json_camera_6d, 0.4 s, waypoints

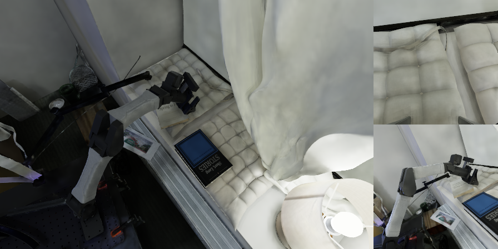R 14 -95 977, 67 0 74, 47 78 -43, 74. Camera 891, 0 -50 -87
{"arm": {"position": [0.014, -0.095, 0.977], "rotation": [0.576, -0.632, -0.519, 0.466, 0.775, -0.426], "gripper": 0.074}}

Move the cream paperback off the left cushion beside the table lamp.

{"arm": {"position": [-0.005, -0.089, 0.978], "rotation": [0.579, -0.653, -0.489, 0.481, 0.757, -0.442], "gripper": 0.074}}
